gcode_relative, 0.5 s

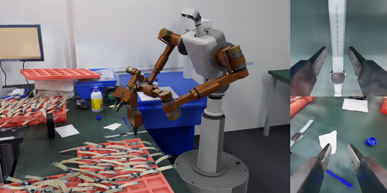R 517 -129 96, 64 26 -73, 37 -93 0, 27. L 454 68 13, 0 1 -100, 2 100 1, 35. Camera 968 1679 860, -32 -88 -34, -94 34 0

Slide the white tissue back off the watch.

T2 G91 G1 X0.8 Y-2.1 Z88.5 A0.0 B0.0 C0.0 S35.3
